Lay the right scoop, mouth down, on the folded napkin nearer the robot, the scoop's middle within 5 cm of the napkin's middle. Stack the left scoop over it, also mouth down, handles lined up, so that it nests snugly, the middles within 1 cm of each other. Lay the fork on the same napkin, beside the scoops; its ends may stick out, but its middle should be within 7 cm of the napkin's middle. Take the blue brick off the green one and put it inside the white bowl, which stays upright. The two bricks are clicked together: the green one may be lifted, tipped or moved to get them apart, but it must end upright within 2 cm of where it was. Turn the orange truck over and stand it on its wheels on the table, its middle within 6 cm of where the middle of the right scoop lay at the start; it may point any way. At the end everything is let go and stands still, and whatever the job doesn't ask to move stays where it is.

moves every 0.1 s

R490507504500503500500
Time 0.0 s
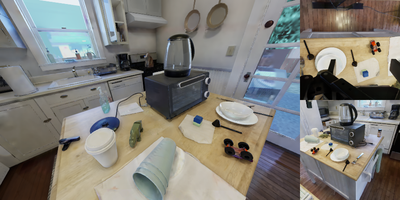C528 R629487317487598485422480441088e665430212

R480514507501505499500
R470524510501511499500
R464531511501516499500
R466531510501517499500
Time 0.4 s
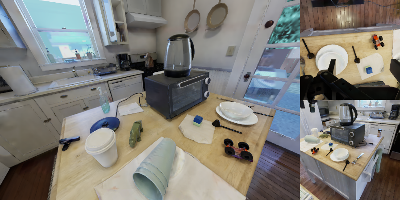C528 R622493319487598488416483448088e664429213

R468533510501518499500
R469534510501520499500
R473531510501519499500
R473532510501520499500
